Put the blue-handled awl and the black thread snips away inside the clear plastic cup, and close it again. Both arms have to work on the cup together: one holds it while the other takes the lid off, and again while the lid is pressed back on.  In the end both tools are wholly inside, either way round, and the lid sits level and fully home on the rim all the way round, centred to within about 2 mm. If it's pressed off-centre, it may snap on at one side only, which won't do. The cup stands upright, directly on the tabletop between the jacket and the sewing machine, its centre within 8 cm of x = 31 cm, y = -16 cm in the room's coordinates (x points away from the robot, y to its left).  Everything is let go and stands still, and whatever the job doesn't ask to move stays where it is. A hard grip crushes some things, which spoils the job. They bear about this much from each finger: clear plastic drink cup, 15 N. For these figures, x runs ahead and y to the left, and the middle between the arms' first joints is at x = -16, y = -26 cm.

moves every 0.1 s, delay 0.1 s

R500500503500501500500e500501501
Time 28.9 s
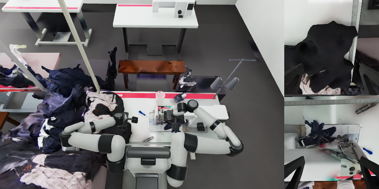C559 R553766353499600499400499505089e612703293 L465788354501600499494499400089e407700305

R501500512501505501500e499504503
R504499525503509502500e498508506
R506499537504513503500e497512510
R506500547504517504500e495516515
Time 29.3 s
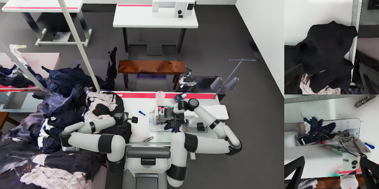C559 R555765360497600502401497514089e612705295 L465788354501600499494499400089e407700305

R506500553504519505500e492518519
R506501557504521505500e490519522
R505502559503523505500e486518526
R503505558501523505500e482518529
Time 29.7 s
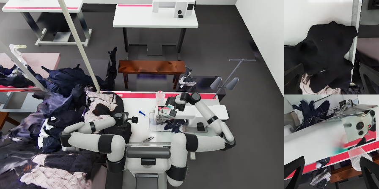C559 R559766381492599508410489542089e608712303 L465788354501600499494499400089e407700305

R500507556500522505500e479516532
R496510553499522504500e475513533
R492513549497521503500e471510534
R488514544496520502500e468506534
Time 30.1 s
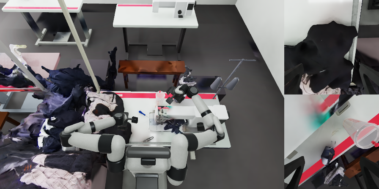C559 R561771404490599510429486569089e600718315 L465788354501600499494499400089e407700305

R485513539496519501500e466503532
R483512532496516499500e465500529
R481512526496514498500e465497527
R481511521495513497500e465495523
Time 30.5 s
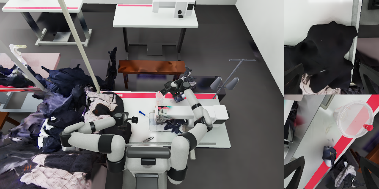C559 R557777418492599506451491586089e587719328 L465788354501600499494499400089e407700305

R483508517496512496500e467494520
R485506512497509496500e472493515
R487504508498507496500e477494511
R492503505498506497500e483495508
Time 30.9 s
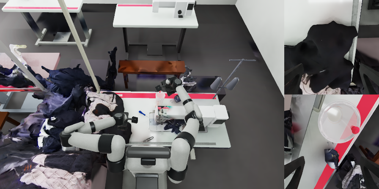C559 R551781425497600501465498594089e576717335 L465788354501600499494499400089e407700305

R495501503499503498500e490497505
Re496499502
hold
R503502499
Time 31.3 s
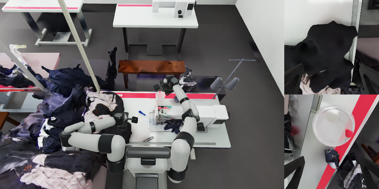C559 R549781426499600501468499595089e572716337 L465788354501600499494499400089e407700305

R502502499
R503502499
R502501499
R502501500
hold
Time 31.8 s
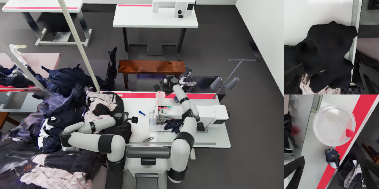C559 R549782426500600500468500595089e572716337 L465788354501600499494499400089e407700305

hold
R498499500
R498499500
hold
R498512502e494505502
R496534504e483514505
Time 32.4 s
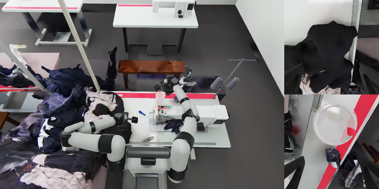C559 R550782426501600500469500595089e571717338 L465788354501600499494499400089e407700305

R493544502e480517506
R493530497e489512503
R495509499
R499497504
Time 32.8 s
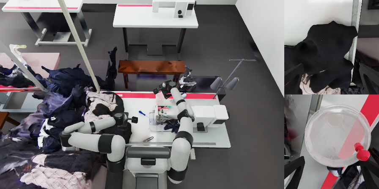C559 R549795425501600498469502595089e566721339 L465788354501600499494499400089e407700305

R499496504
R499497503
R499498502
hold
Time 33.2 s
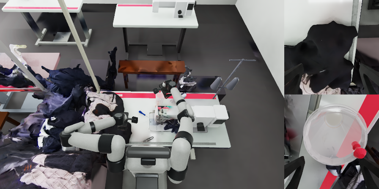C559 R549795426501600499468502595089e566721339 L465788354501600499494499400089e407700305

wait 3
R497500500
R493501499
R492502498
R491502498
R492504496
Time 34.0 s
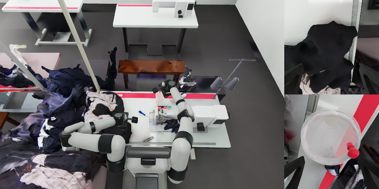C559 R547793427501600500469500595089e566721339 L465788354501600499494499400089e407700305

R492504496
R493504496e497495501
R495504496e497494501
R496502497
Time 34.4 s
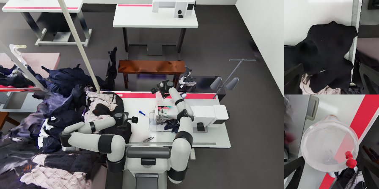C559 R544794426500600500468500595089e565720339 L465788354501600499494499400089e407700305

R497501498
R497503497
R496503497
R496503496
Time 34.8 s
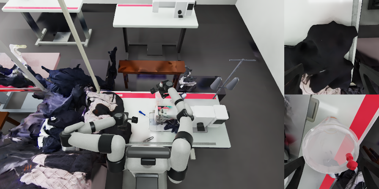C559 R543794426500600500468500595089e565720339 L465788354501600499494499400089e407700305

R495503496
R496503496
R498504496e498495500
R497504496e498495501
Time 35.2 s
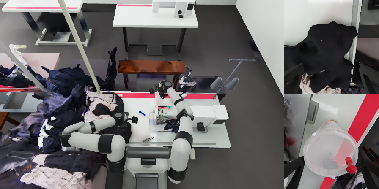C559 R540794425500600500468500595089e565720339 L465788354501600499494499400089e407700305

R500501498
R500501499500501500495
R501502498499500500495
R500502498499500500494
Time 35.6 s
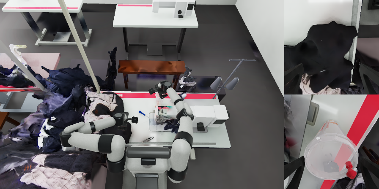C559 R540794425500600500469500595086e564719339 L465788354501600499494499400089e407700305

R501502498
R501502498
R500502498
R500502499499500500495
R501502499500500500507
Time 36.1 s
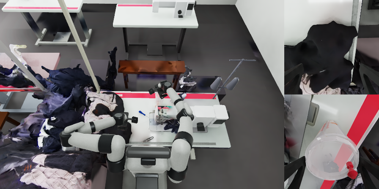C559 R540794425500600500468500595084e564719339 L465788354501600499494499400089e407700305

hold
hold
hold
hold
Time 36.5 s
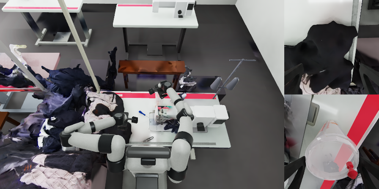C559 R540794425500600500468500595084e564718339 L465788354501600499494499400089e406701305

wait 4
R497495499 L503501503503497496500
R495489498 L506502505506494493500
R494487499 L507502504506493492500
R493485500500499499500 L510502501505494491500e498496495
R491485499500498499500 L509501504506493490500e499493495
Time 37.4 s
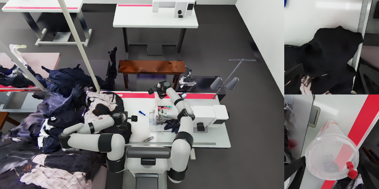C559 R538792424500600500469500595084e565718339 L467789356510599507502506400089e405702303

R489487497500497500500 L505501506506493492500
R489489497500496500500 L497503511507491494500
R490492496500495500500e499490500 L501505508507490492500
R490494496500495500500e498490500 L502504505505492492500
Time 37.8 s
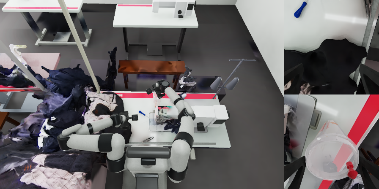C559 R534789422500600499464501593084e566716339 L471789359522596517514515402089e404701301

R489493498501495500500 L504503505505493492500e501494497
R487493498502494500500 L506502508507492491500e502493498
R487494498501494500500 L501502509507492494500
R487494498501495501500 L502501511507492493500
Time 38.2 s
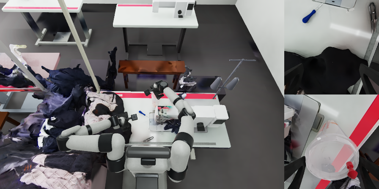C559 R530789420501600499458501591084e566714339 L474790360531591527526520405089e404701300

R486494497501495500500 L504504508507491491500
R487495497501495500500 L500506506505492493500
R487494497500495500500 L498505507505492493500e501500500
R485494496500494501500 L500504510507491492500e502501501
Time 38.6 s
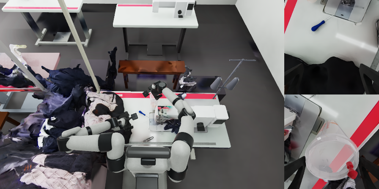C559 R526788418501600499453501588084e565714339 L478790363539584538538523410089e404703299

R484494496501494501500 L500504508506492494500
R484494495501494500500e494491501 L505501509506493493500
R485495495501494500500e493490501 L504505507506492491500
R484492498501494501500 L502506506505492492500
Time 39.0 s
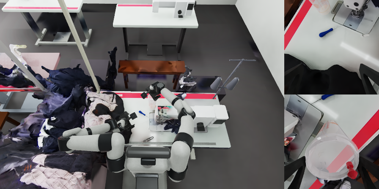C559 R521788415501600499447501585084e565713339 L479790366544575550550526417089e404704300

R485493498501495500500 L501506506505492493500
R484495496501495500500 L503504509506492492500
R484496495501494500500 L503505508506492492500
R484495495501494500500 L503505508506492492500
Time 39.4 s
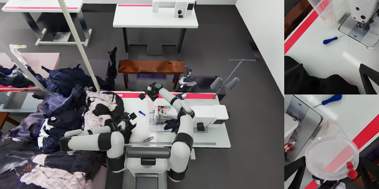C559 R517788414501600499442501581084e563712339 L482791368547565560561526425089e403711300

R484495494500494500500 L503505508506492492500
R484495494500495500500 L508505499505493492500
R483494495501495500500 L510513491503493491500e499566463
R483495494501495500500 L509516492503492490500e507563464
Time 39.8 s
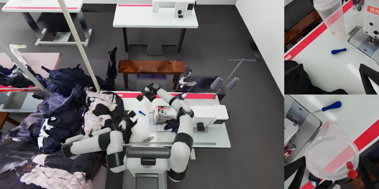C559 R512787412500600499437501578084e563712339 L482789375546553572571527435089e402726294

R484495494501495500500 L511514493502492489500e512553469
R485495494501495500500 L514507498504493489500
R485495495501496500500 L511500506507493490500
R485496495501496500500e492493501 L507499509507492490500
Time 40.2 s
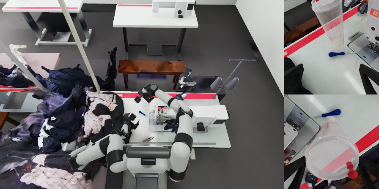C559 R507787409500600500433500574084e562712339 L486793374545543579580520444089e406746283

R484496495501496500500e492493501 L503506510506491492500
R483494496501496501500 L502510511505491492500
R485494496501496501500 L503508512505492492500
R490495498501497500500 L501505507503495496500e525526481
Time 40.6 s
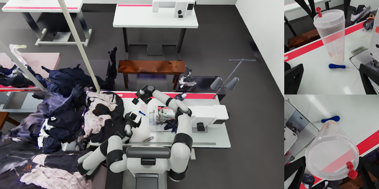C559 R502787406501600499430501571084e560711340 L489793379541529587588514454089e414759276

R490496498501497500500 L501506505502496496500e527526479
R490495498501497500500 L503507505502496495500
R490496497501497500500 L506504507503496494500
R489496497501497500500 L503509508502496496500e527519489
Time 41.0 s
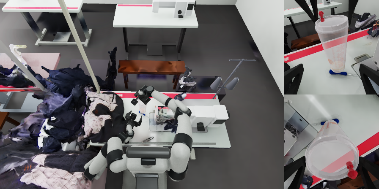C559 R500787405500600499428501569084e559711340 L489794381537523590591510460089e423768270

R490496498501497500500 L502507507503497496500e531520486
R492495498 L502507506502497496500
R494496499 L500508503500498498500
R495496501 L501505503501498499500e522511490
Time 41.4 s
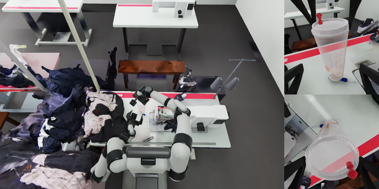C559 R497787403500600499426501568084e558711340 L491795384534518592593507464089e431773267

R497496502 L501505504502498498500e528512488
R497496501 L501508503500497497500
R498496502 L500508503500498498500
R499496502e496493500 L500505504501498498500e520507495
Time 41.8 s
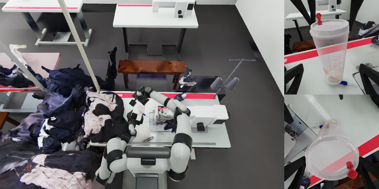C559 R497787403500600499426501567084e558711340 L491796385533515593594505467089e439777264

R498497501e496494500 L501506504e524508493
R498497501 L501507503501498498500
L500508503501498498500
L500508504500498498500
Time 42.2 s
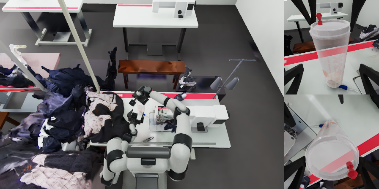C559 R496786403501600500426501567084e557709340 L492796387531511595595503469089e446779263

L501506504501498498500e519505497
L501505504e522505496
L501506503500498498500
L501508502500498498500
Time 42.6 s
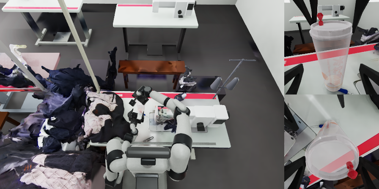C559 R496786403501600500426500567084e557709340 L492797389529509595596500471089e452781262

L500506501
L500505500
L500504500
L500504499
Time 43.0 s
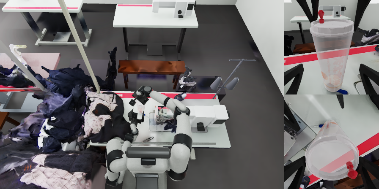C559 R496786404500600500426500567084e557709340 L492798390528508596596499472089e453781262

L501504499
L500504500
L500503500
hold
hold
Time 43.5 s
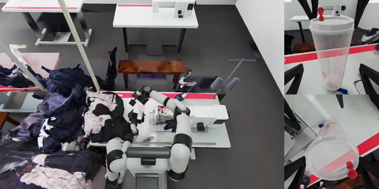C559 R496786404500600500426500567084e557709340 L493799389528508596596499472089e454781263

hold
L504502512
L508504522
L508501523
L507496520e514504516
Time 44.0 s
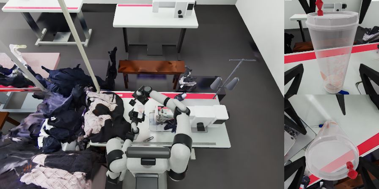C559 R496786404500600500426500567084e557709340 L494801394527509596596499473089e456782266

L505499516e515503512
L505500514
L501500510
L500499509500500501495
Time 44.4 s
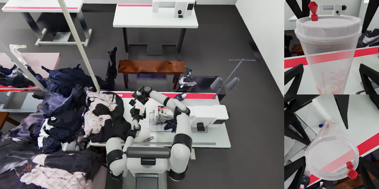C559 R496786404500600500426500567084e557709340 L497801400527508596596499473089e461783271

L501501508500500501495
L501500508
L501500507
L500499507e508501504
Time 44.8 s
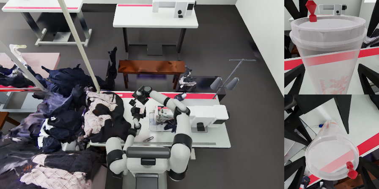C559 R496786404500600500426500567084e557709340 L497801402527508596596499473084e462783274

L501500506e508501503
L501500506
L501503503
L500502502499501500495
